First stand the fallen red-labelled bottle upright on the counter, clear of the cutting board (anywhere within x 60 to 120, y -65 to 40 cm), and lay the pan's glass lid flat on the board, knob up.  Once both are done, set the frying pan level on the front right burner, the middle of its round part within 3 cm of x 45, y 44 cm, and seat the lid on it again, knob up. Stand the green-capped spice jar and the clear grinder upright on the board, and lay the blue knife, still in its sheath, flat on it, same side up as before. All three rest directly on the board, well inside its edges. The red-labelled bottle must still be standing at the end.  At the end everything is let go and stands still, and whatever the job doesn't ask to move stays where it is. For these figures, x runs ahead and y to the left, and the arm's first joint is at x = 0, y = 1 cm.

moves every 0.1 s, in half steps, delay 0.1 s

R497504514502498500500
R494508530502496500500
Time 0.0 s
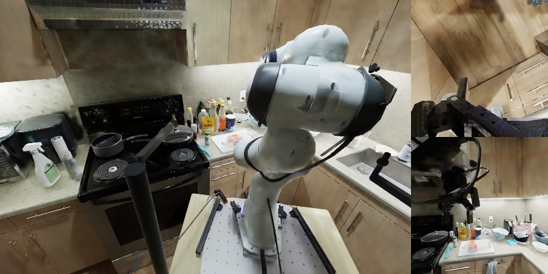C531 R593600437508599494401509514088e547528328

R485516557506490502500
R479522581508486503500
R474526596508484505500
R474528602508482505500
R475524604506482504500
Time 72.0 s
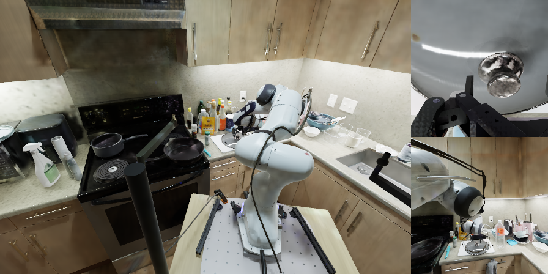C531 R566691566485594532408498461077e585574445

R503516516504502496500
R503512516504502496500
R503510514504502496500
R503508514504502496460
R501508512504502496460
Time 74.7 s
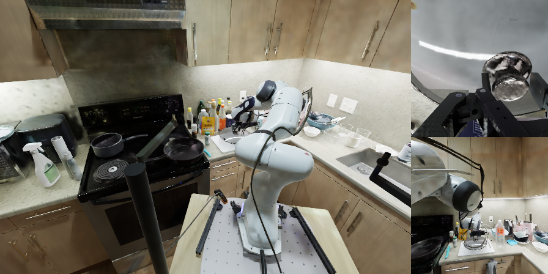C531 R560678568484593534411501455047e585567443

R413384411496444498490
R404380404498438498490
R432400422498454498490
R432400422498452496490
R438410425500454496490
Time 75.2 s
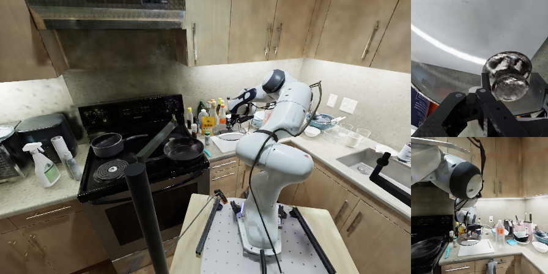C531 R545665557475593527426500432047e587557437

R430412426500452498490
R428414426500454498490
R426420426500456498490
R426426426500456498490
R426430426502456498490
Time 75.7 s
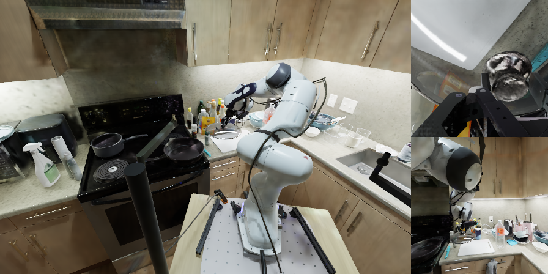C531 R531657546469593520445499417047e588551432

R447438441502464496490e483448464
R446444443502466496490e481450466
R445446441502464496490
R433446436502462496490
R442446445502468498490
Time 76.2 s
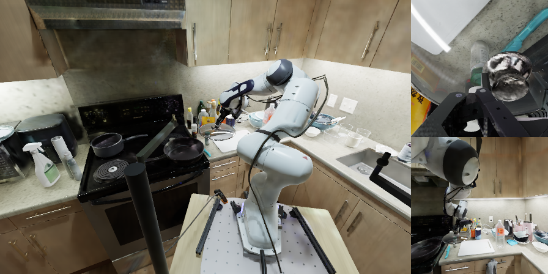C531 R518655537465593514461499408047e586547430

R440450443502468498490
R441454441504466498490
R433456436504462498490
R446458447504468496490
R444462447504468496490
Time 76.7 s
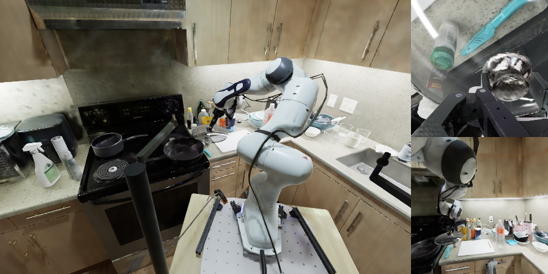C531 R505654527463592508476498403047e584546430

R440464447504468496490
R430468444504464496490
R444466453504470496490
R440470453506468497490e469472487
R438472453506468497490
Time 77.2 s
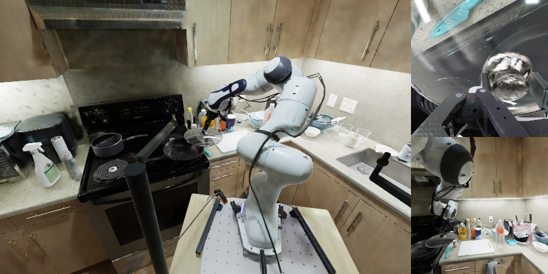C531 R494655518462592502490498401047e582546431

R432474448506464497490
R443470459506470497490
R439470459506470497490
R437472457506468497490
R432474452506466497490
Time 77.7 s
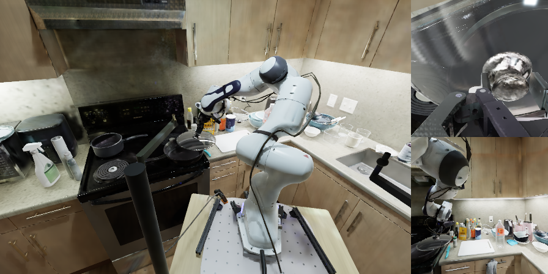C531 R482657510462593496504498400047e577546433

R443472459506470499490
R445472463506470499490
R452472470506472500490
R456472474506474500490
R460472479506476502490
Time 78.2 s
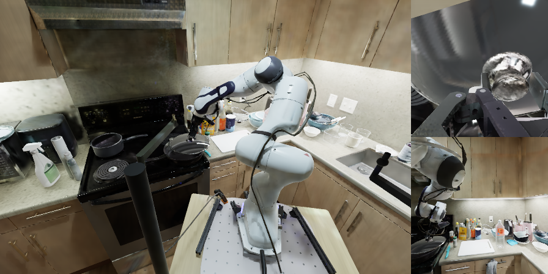C531 R472658502464593492517498401047e573546434

R463472483504478502490
R471472488504482502490
R477470492504482502490
R478468494506484502490
R478468496506484502490
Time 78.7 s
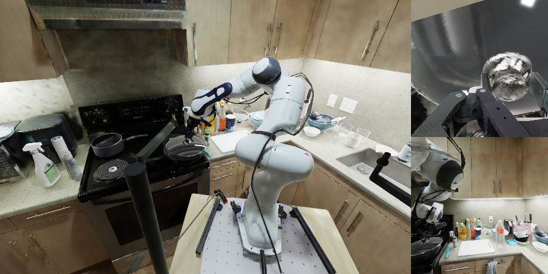C531 R468659498465593490522498403047e571547435

R476466494506484502490
R474466494504484502490
R476466496504484502490
R482466501504486502490
R486464505504488502490
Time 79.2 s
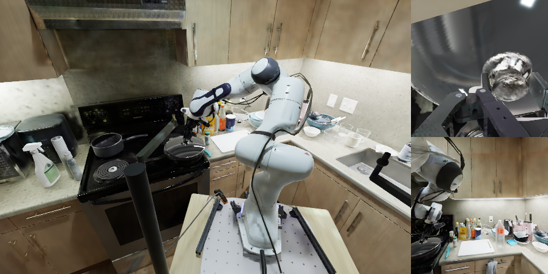C531 R465660496465593489525498403047e570547436

R489464507504488502490
R491464509506490502490
R491464509506490502490
R493466509504492500490
R497472508502494500490
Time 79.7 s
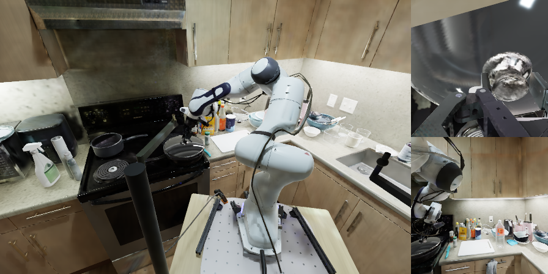C531 R464657496464593489529500404047e570547436

R502484504
R504494500
R506500499
R504502496
R502502496
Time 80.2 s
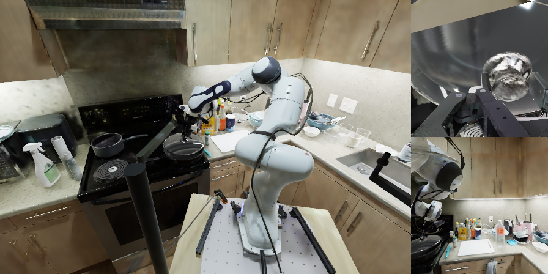C531 R464655498465593489530501405047e570547436

R500502496
R500502496
R500502496
R500502496
R500502496
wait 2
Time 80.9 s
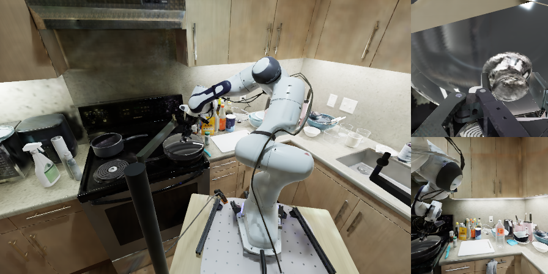C531 R464655497464593489530500405047e570547435

hold
hold
hold
hold
hold
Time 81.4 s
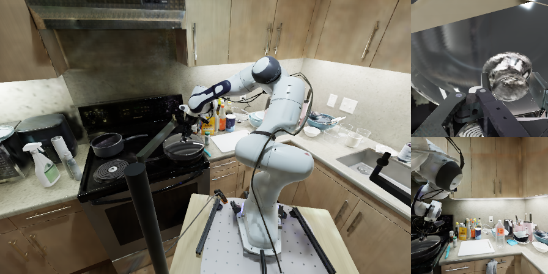C531 R464655497465593489530500405047e570546435

hold
hold
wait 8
R500514500
R500524500
R498532500
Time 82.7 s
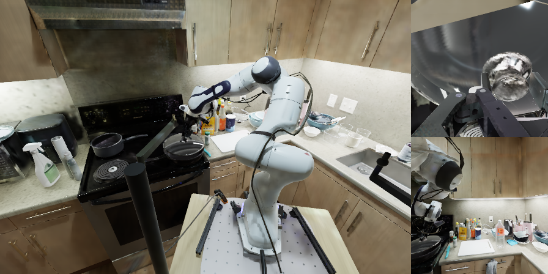C531 R464656497465593489530500405047e570546435

R496528498
R494526498
R494524498
R494526500
R494528500
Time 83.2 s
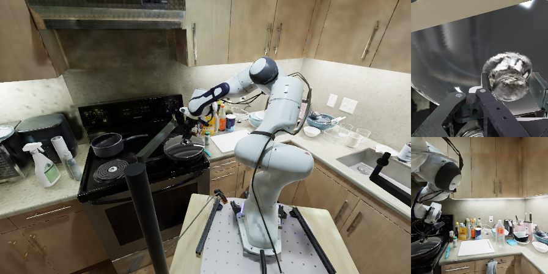C531 R465660497466593490529500404047e568547436

R492530497
R492528497
R490522497
R492518497
R492514497
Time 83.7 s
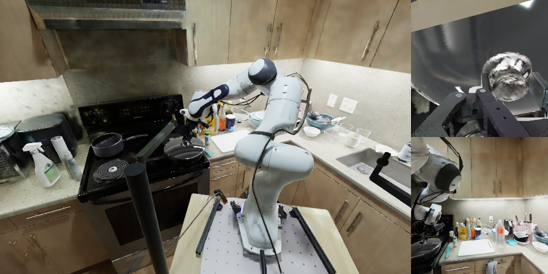C531 R465662497466593490529500404047e568548437

R492512499
R492512499
R492512499
R492510499
R492506499
R494502501
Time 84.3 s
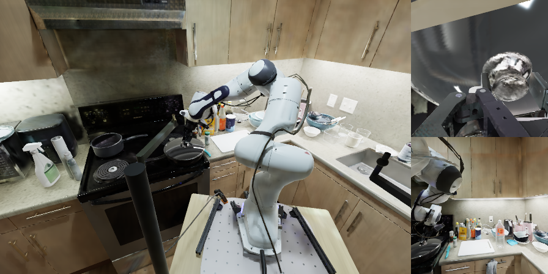C531 R464664497465593490530501405047e568549438

R496500502
hold
hold
hold
hold
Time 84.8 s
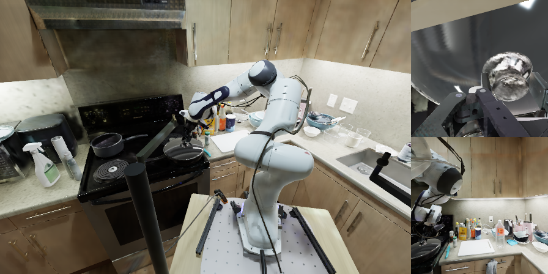C531 R463664497464593490531501405047e568550438

hold
R504500496
R504500496
R504500496
R504500496500500498522
R504500496500500498522
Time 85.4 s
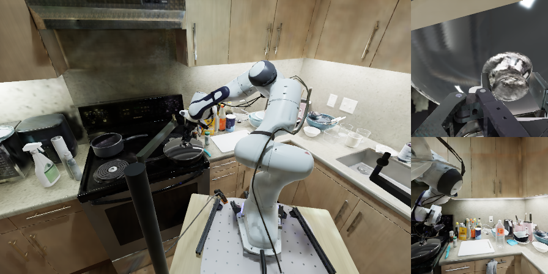C531 R463664497464593490530501405047e568551439

R504500496500500498522
R504502496500500498515
R506504497500500498506
R506506497
R506506497
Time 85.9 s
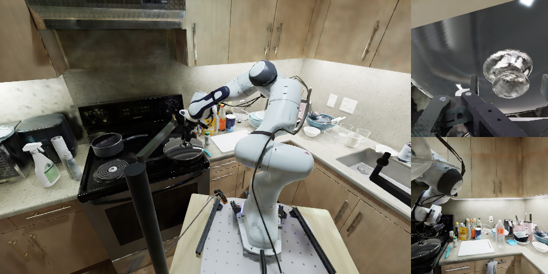C531 R463664497464593489530501404069e569550439

R506504497
R506504497
R504504496
R504504498
R504502500
R512478503
R519452508
R540434521502510502500
